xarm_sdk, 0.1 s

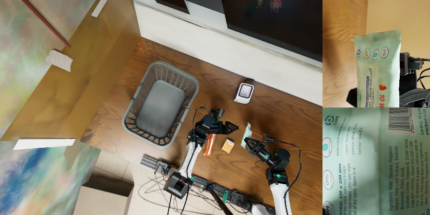R 330 -35 252, 37 85 -37, -6 -38 -92, 67. L 361 65 274, 37 -90 -22, 5 -22 97, 89. Camera 180 396 1390, 13 5 -99, 37 -93 0
right.set_servo_cartesian([329.9, -34.8, 251.7, -112.0, -4.8, -21.3])
right.set_gripper_position(589)
left.set_servo_cartesian([360.6, 65.0, 274.0, 102.8, -2.3, 22.1])
left.set_gripper_position(778)

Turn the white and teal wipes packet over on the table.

right.set_servo_cartesian([349.3, -53.2, 220.6, -123.6, -14.0, -20.5])
right.set_gripper_position(500)
left.set_servo_cartesian([368.1, 80.3, 259.3, 110.4, -17.3, 19.6])
left.set_gripper_position(785)
